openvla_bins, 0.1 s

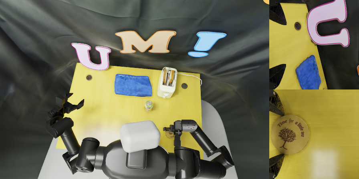R 304 348 1352, -1 34 94, -100 -8 2, 92. L -407 47 1185, 38 -50 78, 88 45 -14, 92. Camera 1384, 1 -34 -94

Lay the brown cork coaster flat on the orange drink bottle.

128 129 128 128 128 128 254 128 128 128 128 128 128 255
